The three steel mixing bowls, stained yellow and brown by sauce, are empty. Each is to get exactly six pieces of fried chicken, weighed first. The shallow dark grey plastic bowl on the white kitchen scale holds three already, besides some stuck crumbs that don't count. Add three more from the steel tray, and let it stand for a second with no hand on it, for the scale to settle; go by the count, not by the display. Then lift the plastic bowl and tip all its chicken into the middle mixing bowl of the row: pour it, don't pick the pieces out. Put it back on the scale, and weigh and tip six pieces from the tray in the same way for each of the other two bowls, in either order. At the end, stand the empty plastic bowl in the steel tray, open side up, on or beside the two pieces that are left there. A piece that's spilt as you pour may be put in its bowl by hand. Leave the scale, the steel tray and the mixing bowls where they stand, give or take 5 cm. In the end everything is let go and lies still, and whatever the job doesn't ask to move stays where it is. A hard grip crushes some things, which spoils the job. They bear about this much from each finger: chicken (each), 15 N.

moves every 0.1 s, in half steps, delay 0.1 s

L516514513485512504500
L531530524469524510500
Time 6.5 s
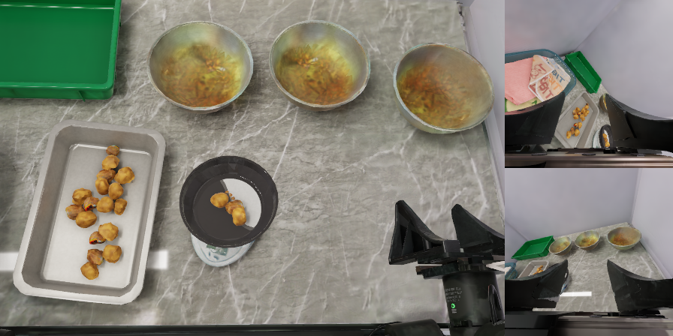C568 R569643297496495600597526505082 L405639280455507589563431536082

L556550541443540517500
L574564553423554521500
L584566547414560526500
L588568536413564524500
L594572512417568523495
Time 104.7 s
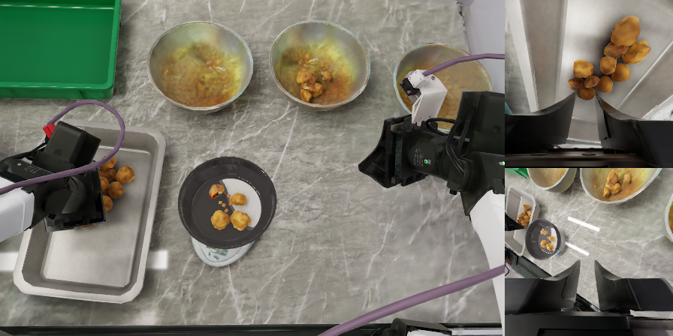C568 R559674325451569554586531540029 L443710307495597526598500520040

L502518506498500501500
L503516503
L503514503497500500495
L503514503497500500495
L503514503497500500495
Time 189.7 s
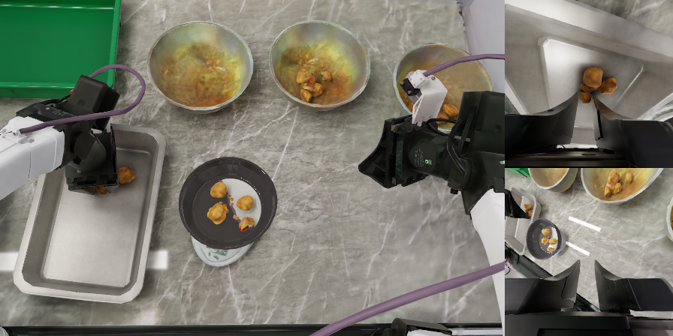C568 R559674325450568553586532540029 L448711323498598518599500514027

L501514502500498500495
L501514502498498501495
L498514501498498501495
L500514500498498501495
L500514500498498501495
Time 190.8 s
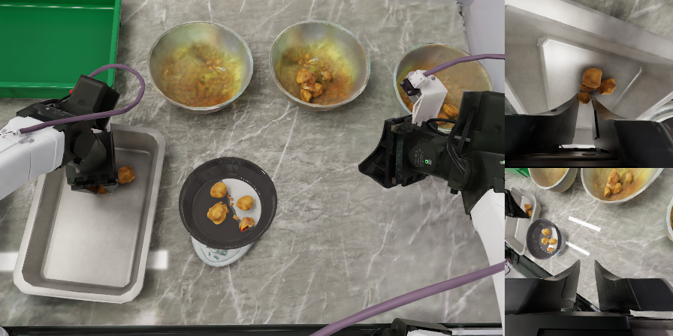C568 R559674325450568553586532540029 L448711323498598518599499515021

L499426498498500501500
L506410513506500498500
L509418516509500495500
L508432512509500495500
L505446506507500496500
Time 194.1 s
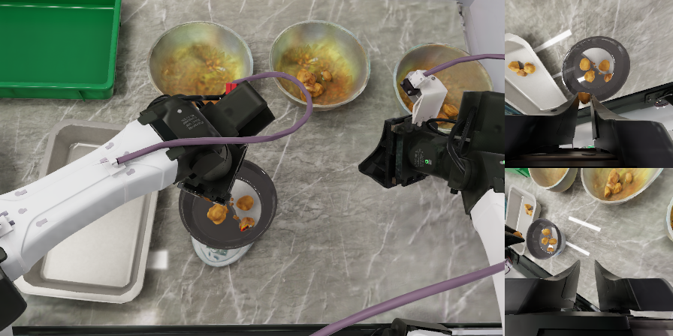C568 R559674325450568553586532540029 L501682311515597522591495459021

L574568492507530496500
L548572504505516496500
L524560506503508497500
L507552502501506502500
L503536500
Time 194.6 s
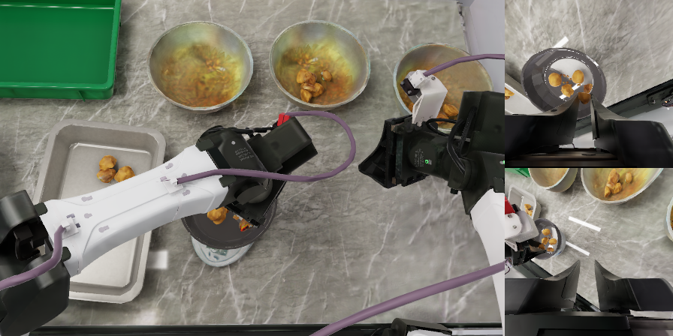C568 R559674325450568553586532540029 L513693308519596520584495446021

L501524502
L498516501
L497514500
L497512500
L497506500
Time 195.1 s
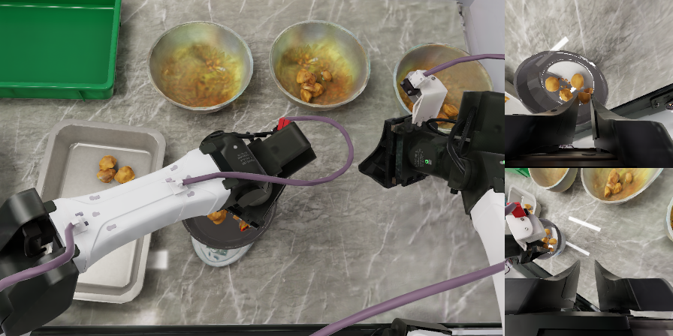C568 R559674325450568553586532540029 L513696308519596520583495445021

hold
hold
hold
hold
hold
L486482496498504504514
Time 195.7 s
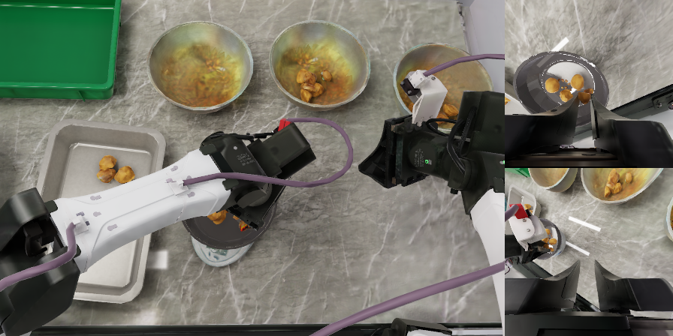C568 R559674325450568553586532540029 L513696308519596520582496444021

L475462492495510507513
L449428504496534508510
L428392517498556507500
L410394540501580502511
L393406554506596498511
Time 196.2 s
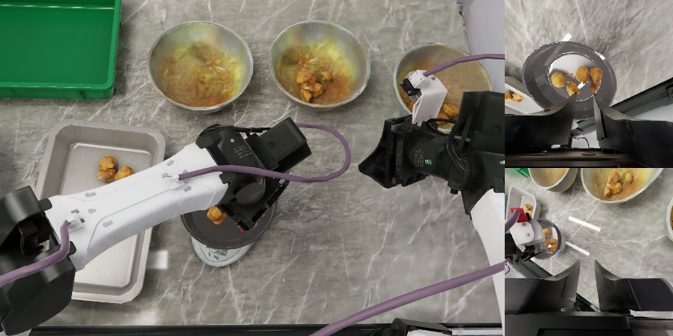C568 R559674325450568553586532540029 L507693308515598514573499431035

L384434549504606499508
L383464539503612503500
L381490533499614508500
L379502534499614508500
L375514541502602506500
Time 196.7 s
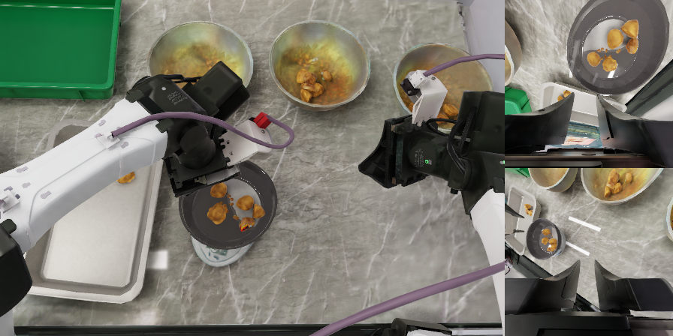C568 R559674325450568553586532540029 L486688319518598505525500403044

L370522545504590502500
L385528537504566499500
L406530538503544495500
L440522525504524492500
L462512514502512493500
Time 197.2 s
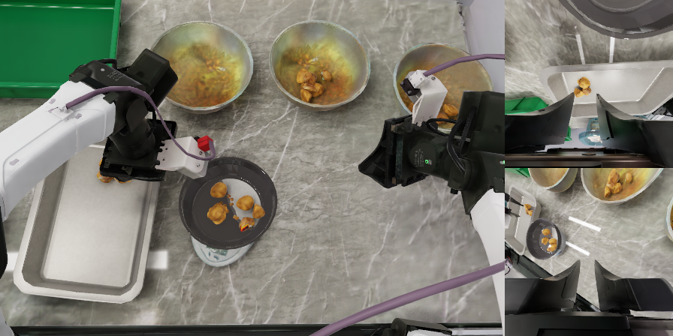C568 R559674325450568553586532540029 L461698327512599495485497401044

L484498506502506493500
L496488501502504493500
L502484499502502493500
L500484497499500493500
L499484496499498493500
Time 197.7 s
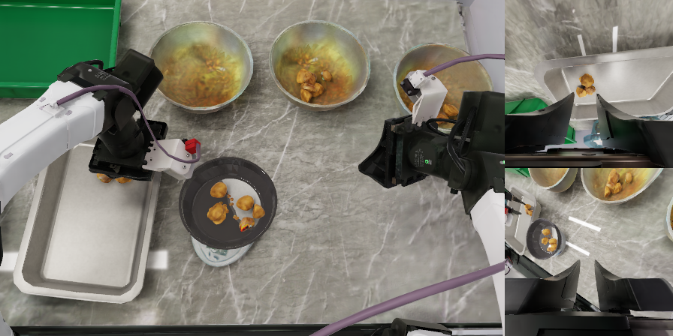C568 R559674325450568553586532540029 L458701328513599495480498402044

L498484494499498493500
L499484496500498494500
L499484496
L500486497
L500494497
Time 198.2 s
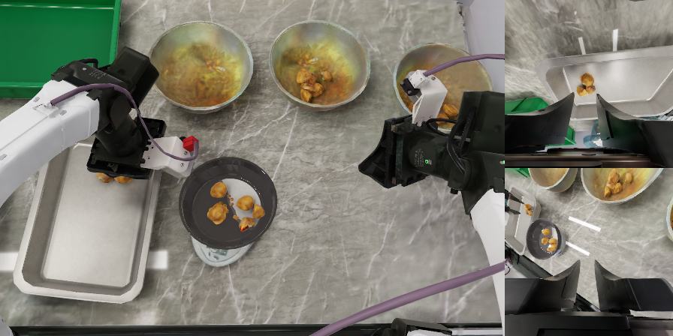C568 R559674325450568553586532540029 L458699329516599496481499402044

hold
L497502497
L497502497
L497502497
L497502497
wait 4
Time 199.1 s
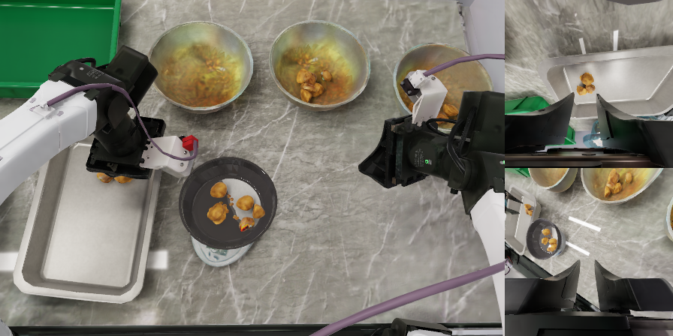C568 R559674325450568553586532540029 L458698328516599496481499402044

hold
L505516503502498499500
L511530507503494497500
L511544507503496497500
L513552510504496499500
L513552512
L512552511
L511548509
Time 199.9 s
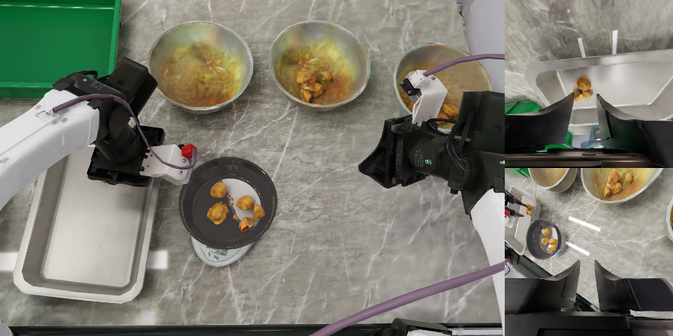C568 R559674325450568553586532540029 L458705327516599496481499402044

L509544508
L509536508500498500500
L509534508
L511532507
L510530505
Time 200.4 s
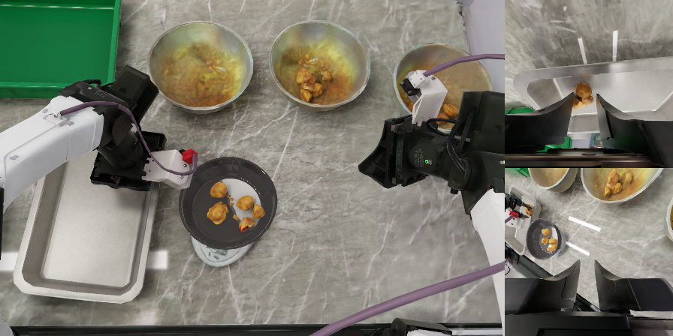C568 R559674325450568553586532540029 L458709327516599496481499402044

L508528504
L507528502
L507524502498498501495
L508522504498498501495
L508520504498498501495
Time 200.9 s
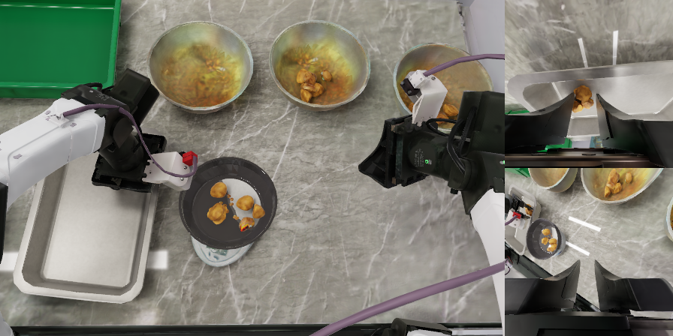C568 R559674325450568553586532540029 L458710327516599496481499402042

L510518505498498501495
L510516505500498500495
L508516504500498500495
L505516503498498501495
L504514502498498501495
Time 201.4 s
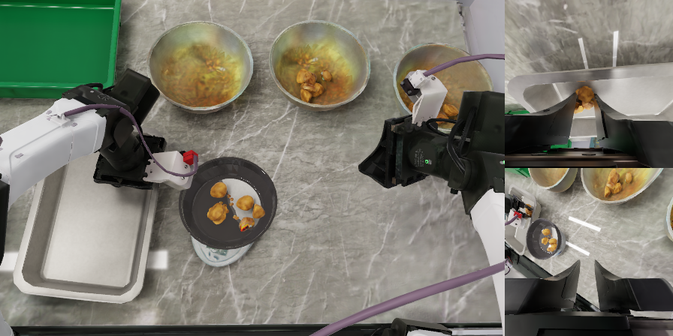C568 R559674325450568553586532540029 L458711327516599496483499401034

L504514502498500501495
L504514502498500501508
L504514502
L502502496496502501500
L498488491493502504500
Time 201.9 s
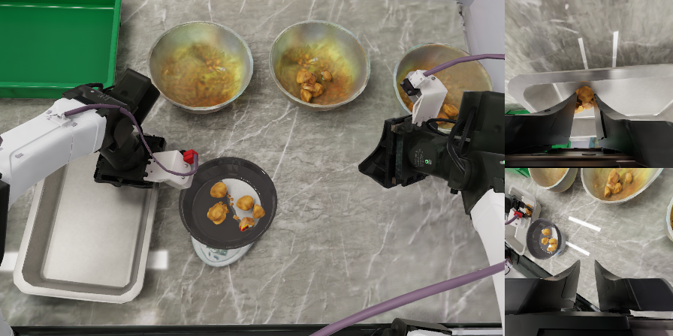C568 R559674325450568553586532540029 L458711327516599496483499401034

L499468490493502504500
L499446493494502502500
L503428500500502500500
L508416509506502498500
L508428509506502498500
L507440505506502498500
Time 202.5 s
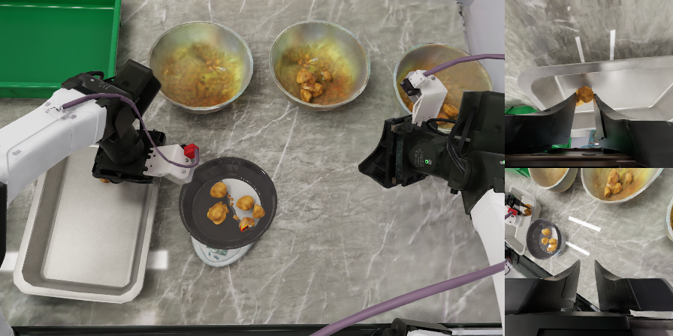C568 R559674325450568553586532540029 L458706327515599493483496401034

L504452502506502498500
L503458500506500498500
L505460503507500496500
L507460505509500495500
L505462506509502495500
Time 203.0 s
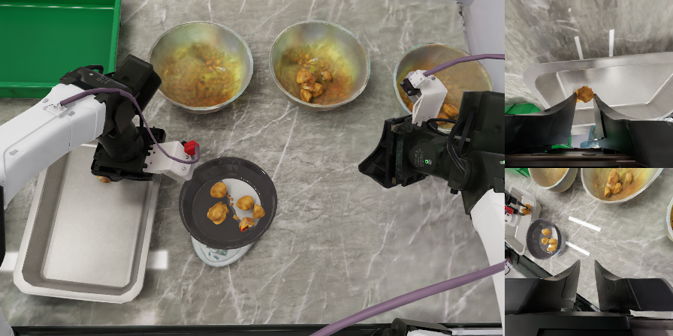C568 R559674325450568553586532540029 L458703327514599493483495402034

L504472505507500496500
L503488503
hold
L499508498
L500508500
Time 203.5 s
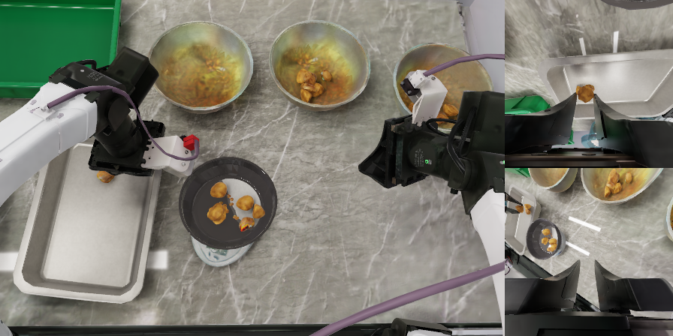C568 R559674325450568553586532540029 L459698328516599497483500401034

L500508500
L500508500
L500508500
L500508500
L500508500
L500508500
L500508500
L511490488494496502500
L521470475493490504500
L558438464494476502500
L589412453499466498500
L619410449502448493500
L632420445502434490500
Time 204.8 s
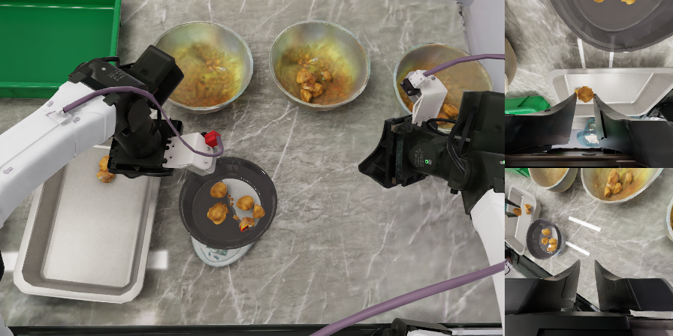C568 R559674325450568553586532540029 L470691324517598497491499400034

L638440443502420487500
L642456448504410486500
L640488452505412485500
L642508463507418484500
L617538480510438484500
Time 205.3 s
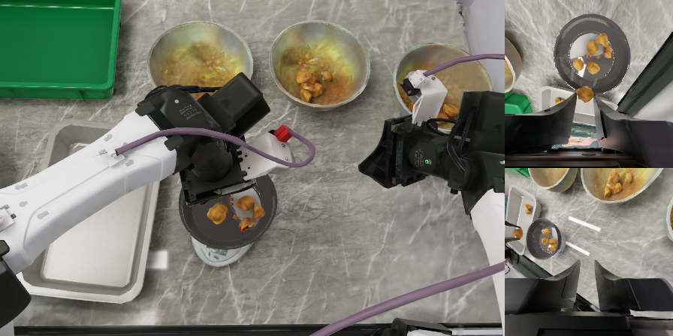C568 R559674325450568553586532540029 L500682309523597507532499405034

L594556496511454485500
L560564506512472490500
L530570511509482495500
L512562511506490500500
L505550509504494502500
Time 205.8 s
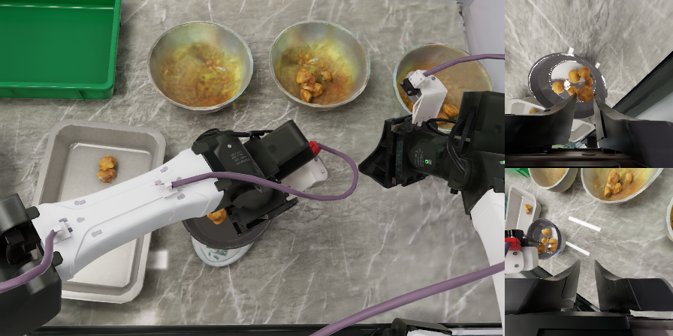C568 R559674325450568553586532540029 L511694305524596512547499412034

L503528510506496500500
L501516510507496499500
L501510510507498499500
L499508508507498499500
L499506508507498499500
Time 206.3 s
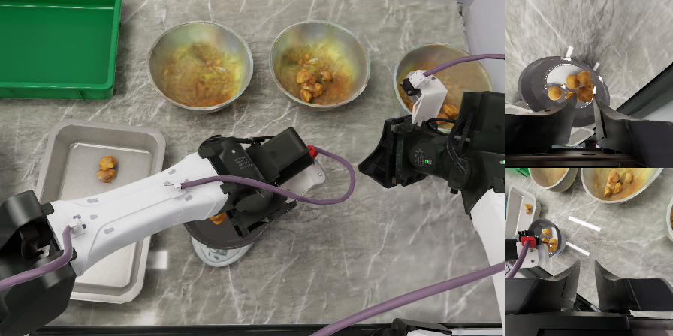C568 R559674325450568553586532540029 L512696306524596512548499412034

L499506508506498500500
L499504508
L498504507
L498502507
L500502506
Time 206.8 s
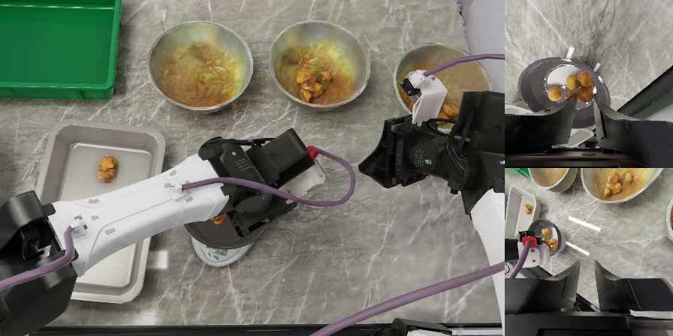C568 R559674325450568553586532540029 L512697306524596514549500413034

L498500504
hold
hold
hold
L500496497
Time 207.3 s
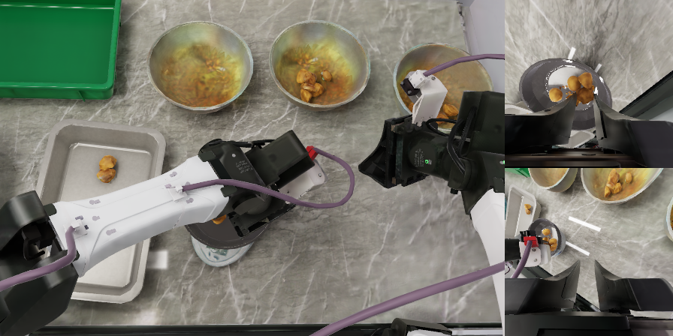C568 R559674325450568553586532540029 L512698307524596515549502413033

L500496497
L500496497
L500496497
L500496497
hold
L492476494497500503514
L482454489495500507513
L469406492497492505510
L465362499502486499500
R474502504502492499500 L427360507508468494500
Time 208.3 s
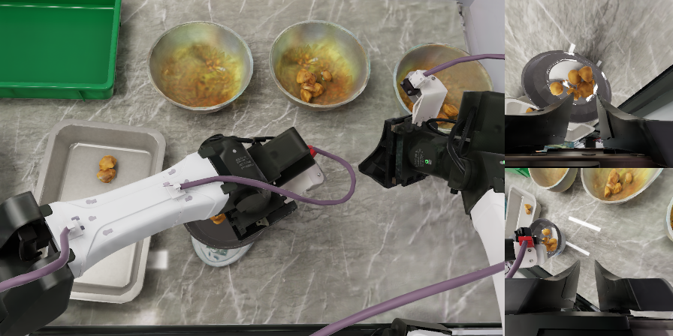C568 R559674325450568553586532540029 L510693305520597513549502413046

R451502507504484499500 L387368512512454490500
R400508509504468499500 L343404513513440491500
R359516510503454500500 L320440511512434495500
R350522509500452500500 L315470505507432499500
R360520511500456500500 L324478506507432499500
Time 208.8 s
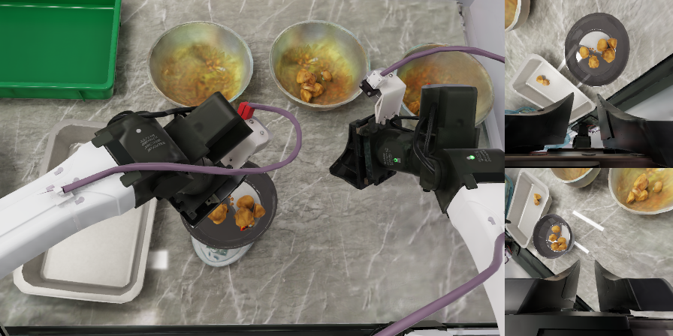C568 R540677323439569539574532559029 L484673306520594526574503433046

R399504517504470499500 L329478506509432498500
R426494521506480500500 L329476503510434499500
R462490520506492500500 L328476502510434499500
R481490518 L328478499507436499500
R492492515 L328482499507436499500
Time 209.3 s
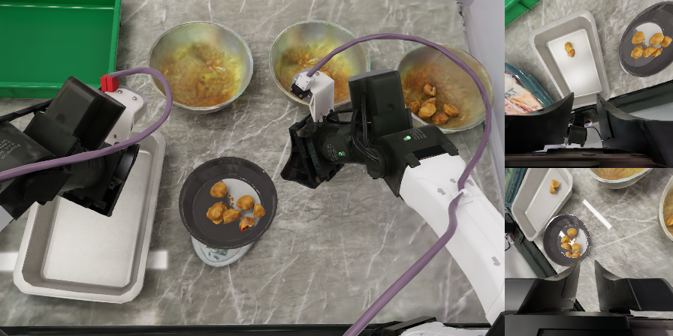C568 R527679324433569528564533570029 L455668308511592538594504465046

R493492514 L330484498507438499500
R492492512 L334484496506442498500
R492492512 L337484497506444498500
R492492512 L340484497505448496500
R494496508 L344484499505452496500
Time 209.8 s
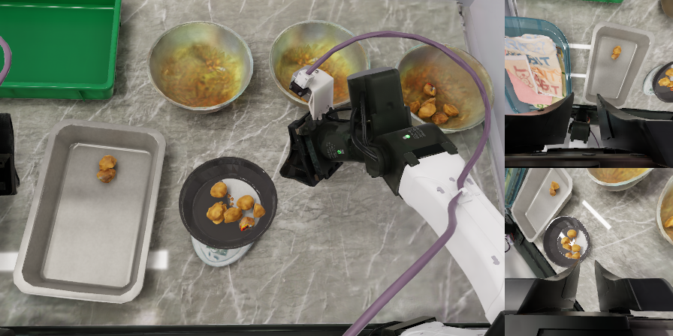C568 R526678325434569530564532570029 L417663309491589545599502516046

R498500504 L361482500505458496500
L377478507507464496500
L411478513507476499500
L435480513507484499500
L463482515507494502500
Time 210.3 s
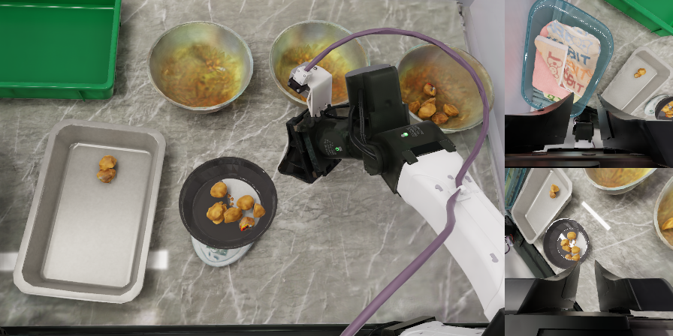C568 R526678326434568530564531570029 L394662307480589540590501544046

L480482517508500501500
L489484518507504502500
L491486518507504502500
L490486516507502502500
L490486516507502502500
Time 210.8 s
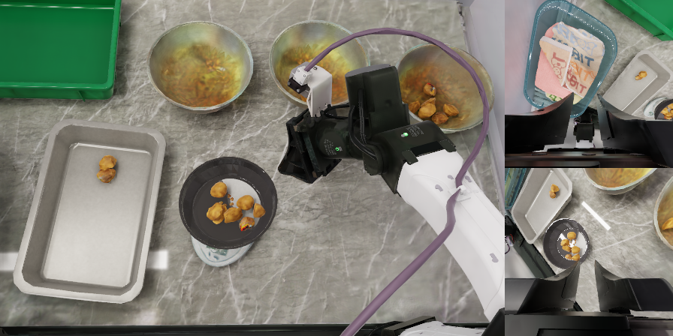C568 R526678326434568530564531570029 L393662307480589540590500544046

L492488515507502502500
L493492511
L498496507
hold
hold
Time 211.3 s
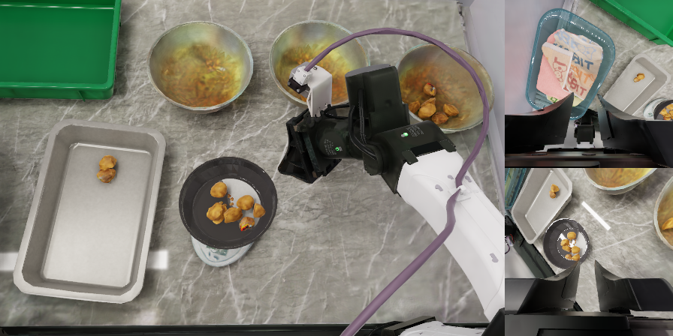C568 R526678326434568530564531570029 L391660309480588543590500543046

hold
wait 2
R483512514504502502500
R465524530507502502500
R451548531507502502500
R445568525
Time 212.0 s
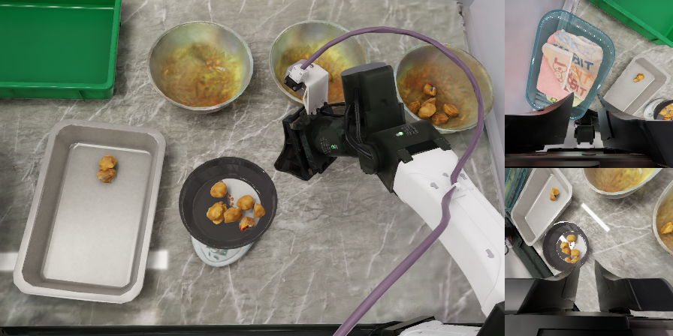C568 R522680329433567531563530571029 L391660309480588544590499543046

R461578510
R473576496500504500500
R486562493500504500500
R491546492500502500500
R495530494
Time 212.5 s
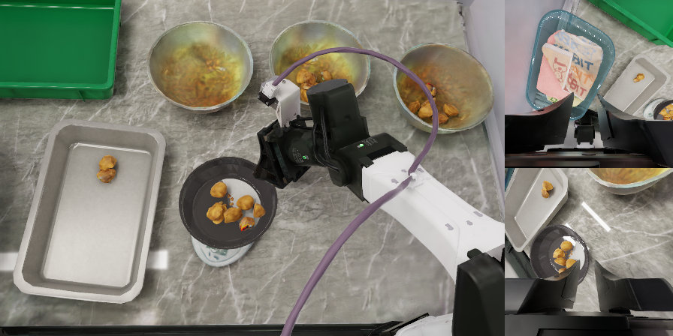C568 R516692328433568530563531571029 L391660309480588544590499543046

R499522493499502498500
R501518492496502498494
R502516490496502498494
R502518490496502498489
R502516490496502498489
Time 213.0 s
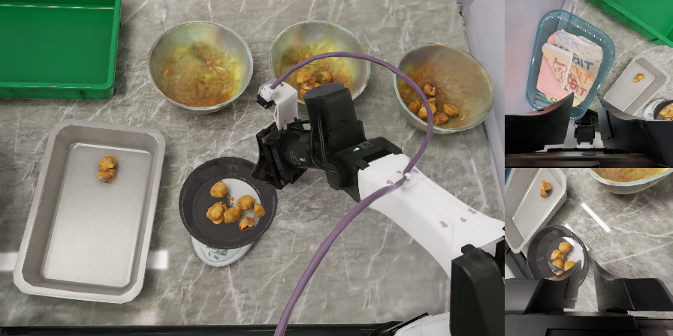C568 R516693328433568531563531571022 L391660309480588544590499543046

R502516490496502498489
R502514490496502498491
R502510493499500498492
R502506499499500498494
R500502500500500500495
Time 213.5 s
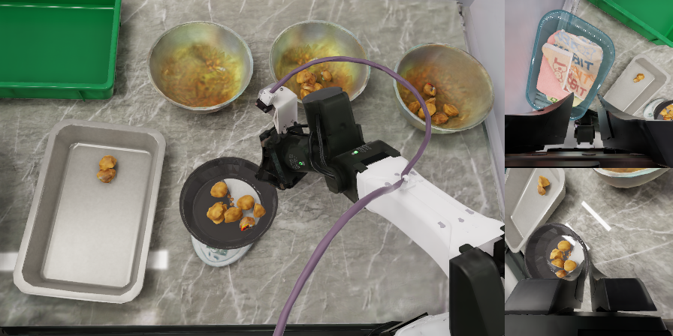C568 R516695327434569530564531570004 L391660309480588544590499543046

hold
hold
hold
R500498500500500500504
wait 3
R507476499501500492500
R517456499504498483500
R520418520511496472500
R519382544521490466500
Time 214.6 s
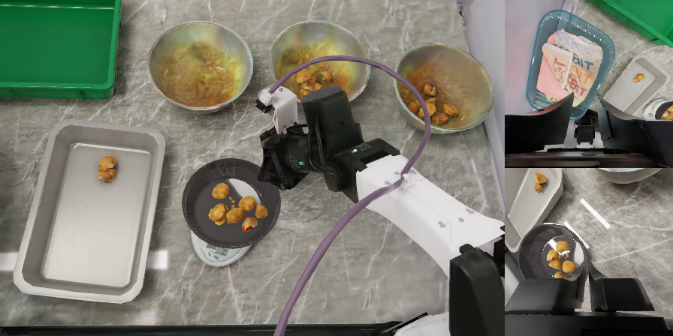C568 R517695327437572529566530569004 L391660309480588544590499543046

R509358597537486466500
R504364631545484467500
R507400654544484460500
R511428664545486454500
R513428673553488448500
